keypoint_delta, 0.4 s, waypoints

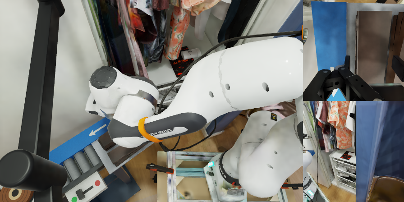R -113 753 272, 1 100 -1, 61 -1 -79, 68. Camera 968, 0 89 45, 100 0 0

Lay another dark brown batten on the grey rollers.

R503501499531499459465502545
